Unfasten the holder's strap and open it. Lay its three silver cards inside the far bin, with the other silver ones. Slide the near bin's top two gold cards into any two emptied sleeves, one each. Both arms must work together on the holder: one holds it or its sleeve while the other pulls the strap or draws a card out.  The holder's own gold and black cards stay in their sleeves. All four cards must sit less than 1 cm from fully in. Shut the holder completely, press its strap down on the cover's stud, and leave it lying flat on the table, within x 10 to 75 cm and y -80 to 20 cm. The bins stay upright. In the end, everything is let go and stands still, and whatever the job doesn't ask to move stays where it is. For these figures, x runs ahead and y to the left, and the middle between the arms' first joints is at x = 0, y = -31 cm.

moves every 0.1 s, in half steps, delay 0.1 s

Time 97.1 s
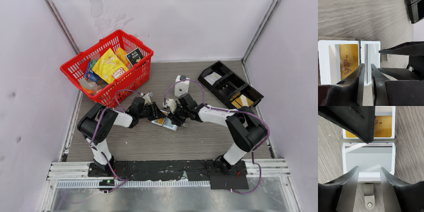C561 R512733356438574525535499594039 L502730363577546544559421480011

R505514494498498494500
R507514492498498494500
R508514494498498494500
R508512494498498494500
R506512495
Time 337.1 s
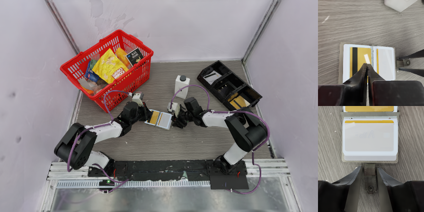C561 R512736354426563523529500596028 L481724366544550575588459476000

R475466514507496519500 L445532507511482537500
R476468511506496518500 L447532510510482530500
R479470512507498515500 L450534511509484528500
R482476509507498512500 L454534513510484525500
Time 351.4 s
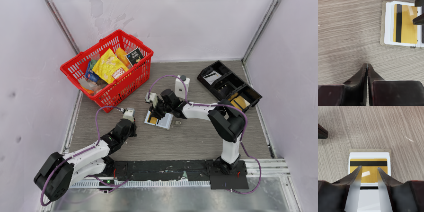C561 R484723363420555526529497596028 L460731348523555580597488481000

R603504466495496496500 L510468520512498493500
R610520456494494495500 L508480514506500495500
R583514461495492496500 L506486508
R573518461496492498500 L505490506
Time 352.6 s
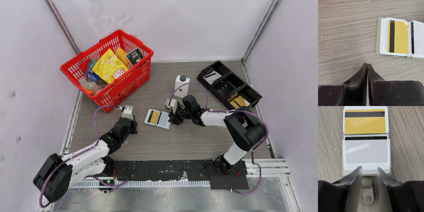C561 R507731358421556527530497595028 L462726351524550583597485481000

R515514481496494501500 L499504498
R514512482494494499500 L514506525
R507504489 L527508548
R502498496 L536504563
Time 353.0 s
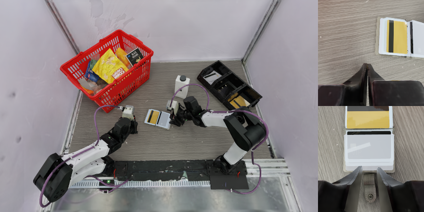C561 R508733356421556524529499596028 L463727352524551583597485481000

R500498497 L536502566
L531486560511498494500
L528478556514498492500
L522484548511498494500
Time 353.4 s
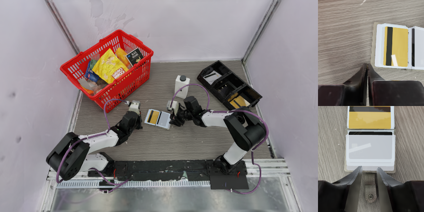C561 R508733355420556523527499596028 L469730360524554581597486481000

L515490539509498495500
L509496531509498498500
L506500524507498499500
R500496503 L503504520506498498500
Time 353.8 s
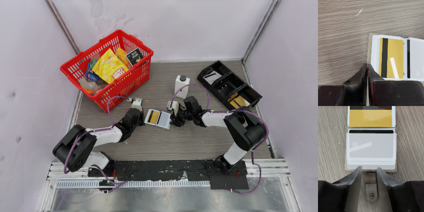C561 R509733355421557522527500596028 L471731364524553582597485481000

R498494504 L503504520
R498494504 L503504520506498498500
R498494504 L502500519506498498500
R498494504 L499494516506498498500
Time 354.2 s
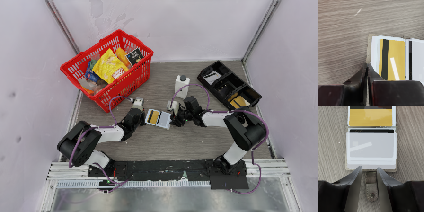C561 R509733355421557522527500596028 L472733365524553581597485481000

R498496504 L498490514506498498500
R498498504 L497490512
R500498503 L497492510
L496494508
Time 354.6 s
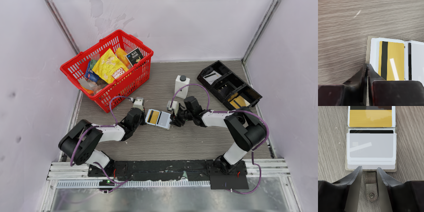C561 R509733355421556522527500596028 L473732366524552582597485481000

L495496506
L495498504
hold
hold
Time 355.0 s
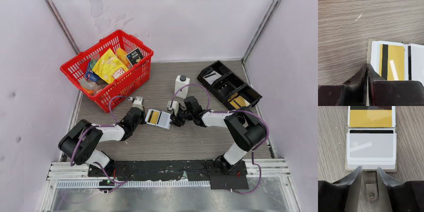C561 R509733355421556522527500596028 L472731367524550583597484481000

L499504498
L499504498
L499504498
hold
hold
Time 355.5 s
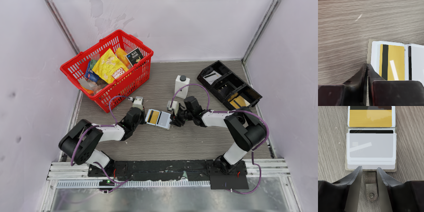C561 R509733355421556522527500596028 L472732367524550583597485481000

hold
R497504502 L499510498
R496508505 L497516500
R496510505 L497520500
R495514506 L496520498
R495518506 L496520498
R495522506 L495520496
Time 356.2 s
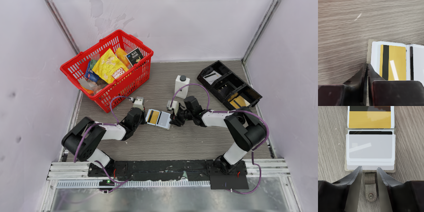C561 R508732355420556523527499596028 L473733368524550583597485481000

R495522504 L492524493
R497518502 L491524492
R497514502 L490520490
R498514501 L493516491
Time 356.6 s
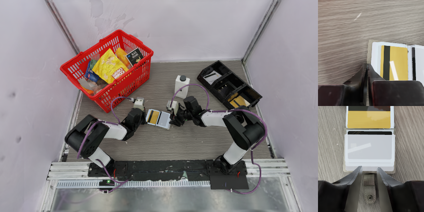C561 R508733356420556523527499596028 L473735368524550583597484481000

R498514501 L491512489
R498514501 L491512489
R499510498 L491514489
R499504498 L490514487
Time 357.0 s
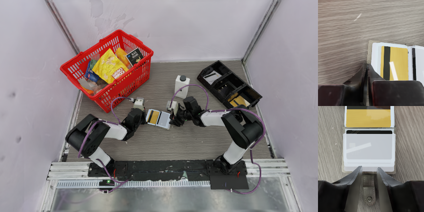C561 R508735356421556523527499596028 L473735369524549584597484481000

L491514489
L494512492
L494510492
L497510492
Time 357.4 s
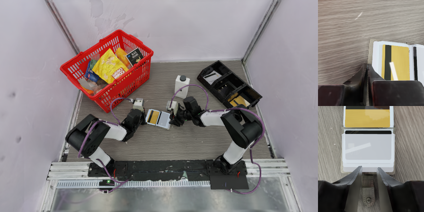C561 R508735356420556523527499596028 L473736368524548584597484481000

L497510492
L497510492
L497510492
L497510492
L497510492
L497510492
L497510492
L497510492
L497510492
L497510492
L495508494
L495508494
L495508494
L496508495
L498508494
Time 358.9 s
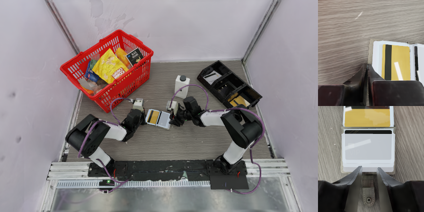C561 R508735356420556523528499596028 L472736368524548584597484481000

L498504497
L498504497
L499504498
hold
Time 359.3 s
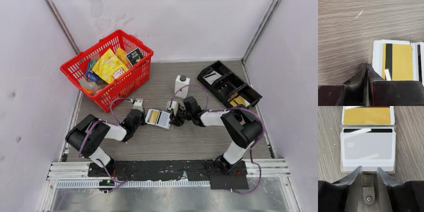C561 R508735356420556523528499596028 L472736368524549584597484481000

hold
R500502500
R497502500
R493502501
R490502503
R486502505
R484502505
R485500507
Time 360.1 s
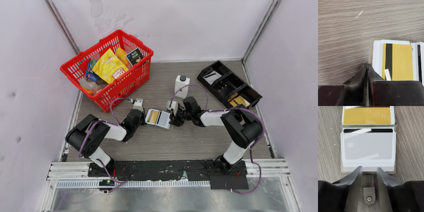C561 R508735356421556523528500596028 L472736368524549584597484481000

R486498508
R487498510
R486498508
R486498508
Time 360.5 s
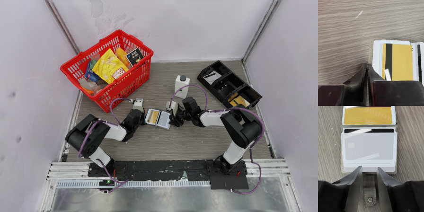C561 R507735356421557523528500596028 L472736368524549584597484481000

R489498509
R494498505
R494498505
R494498505
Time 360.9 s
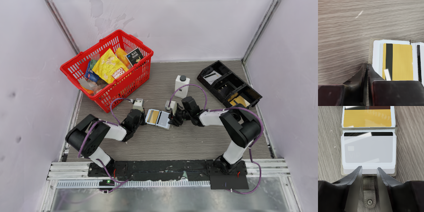C561 R506735357421557523528500596028 L472736368524549584597484481000

R495498504
R498498504
hold
hold
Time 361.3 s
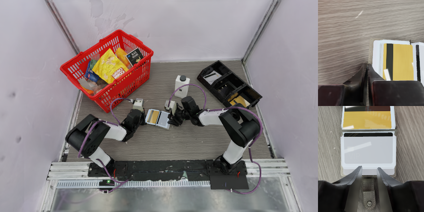C561 R506736357421557523528500596028 L472736368524549584597484481000

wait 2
R497498502
R492496503
R491496505
R486496505
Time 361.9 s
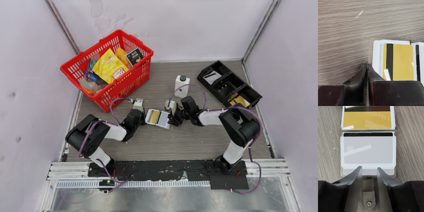C561 R506736357421557523528500596028 L472736368524549584597484481000

R490496503
R492496503
R496496501
R496498501
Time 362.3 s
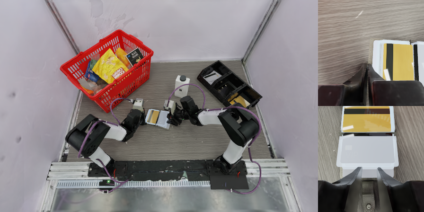C561 R505735357421557523528499596028 L472736368524549584597484481000

R496496501
R496496501
R496496501
R496498501
R496498501
R496498501
R488492501
R480486500
R474474502
R470462503
